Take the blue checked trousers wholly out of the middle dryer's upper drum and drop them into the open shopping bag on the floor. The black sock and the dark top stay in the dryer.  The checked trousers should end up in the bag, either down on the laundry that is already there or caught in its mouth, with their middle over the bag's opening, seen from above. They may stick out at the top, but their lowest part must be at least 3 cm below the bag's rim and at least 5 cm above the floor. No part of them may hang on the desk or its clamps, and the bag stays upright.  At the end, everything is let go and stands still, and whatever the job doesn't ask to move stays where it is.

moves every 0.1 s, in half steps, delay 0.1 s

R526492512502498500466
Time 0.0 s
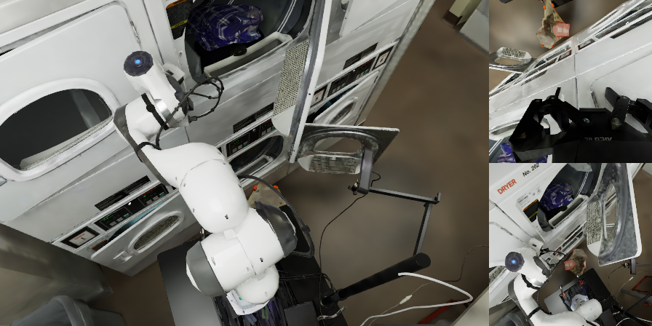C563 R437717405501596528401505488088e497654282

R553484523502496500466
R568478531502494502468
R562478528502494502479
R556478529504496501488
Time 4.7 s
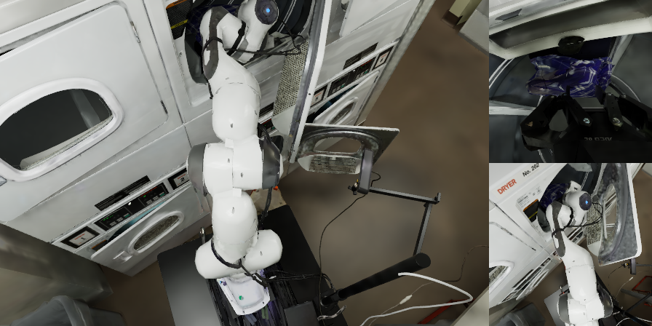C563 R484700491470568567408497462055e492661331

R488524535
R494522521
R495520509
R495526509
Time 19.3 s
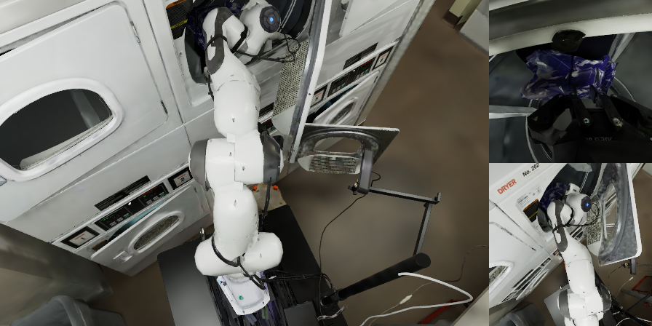C563 R481702495462563568411495455024e492663334

R498496502500500500477
R500490502502500500484
R502488502502500500491
R502490502
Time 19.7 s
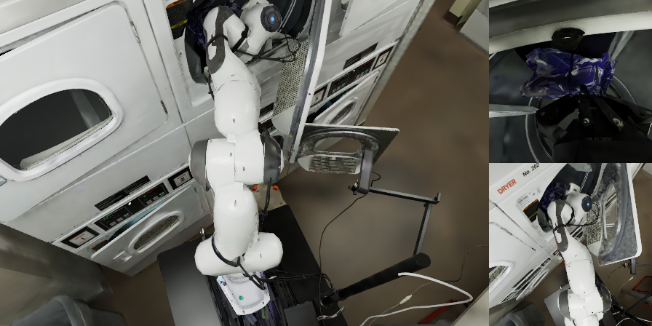C563 R481703495462563568411495455000e493663334

R502492500
hold
hold
hold
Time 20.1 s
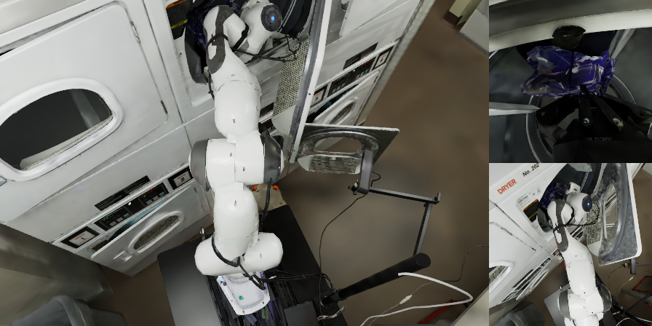C563 R481702495462563568411495455000e493663334

hold
hold
hold
hold
R520498511496504499540
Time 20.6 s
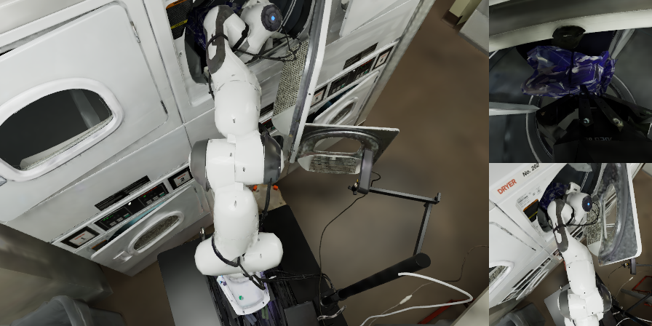C563 R481702495462563568411495455000e493663334

R536496520493506497540
R539494526493504495540
R524496520495502497540
R517498515496502499534
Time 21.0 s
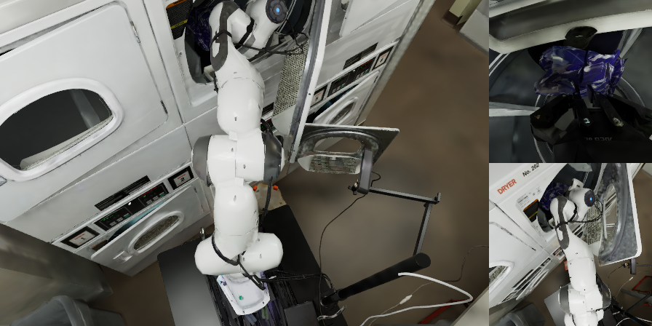C563 R488701498466567566409496458030e494665338

R516500511496502499525
R518502511495500497516
R512500510496500499507
R512500510
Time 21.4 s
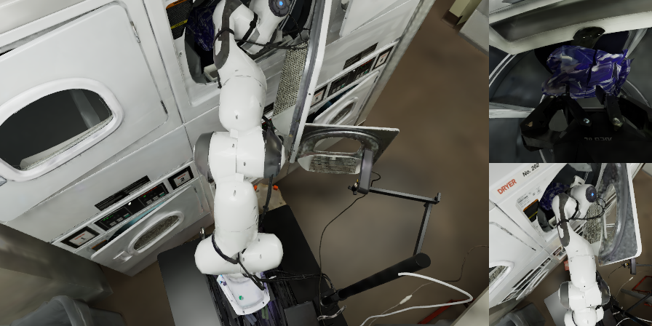C563 R491701500467569565409495459056e494667341

R514500510498502498500
R512502510
R505500507
R503500506
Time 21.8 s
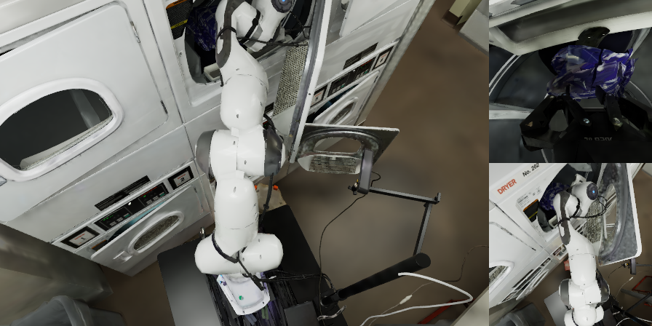C563 R493701501468570564409495460056e495668343

hold
hold
hold
hold
hold
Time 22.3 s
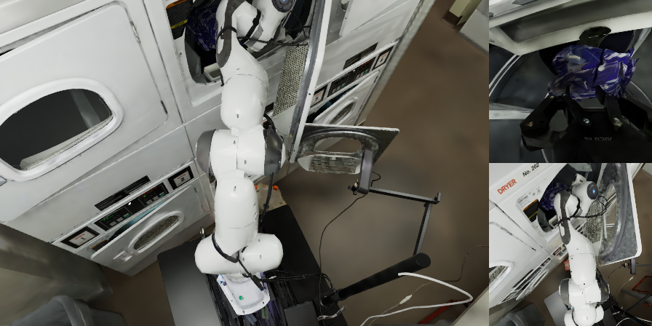C563 R493701501468570564409495460056e495668343

hold
hold
hold
hold
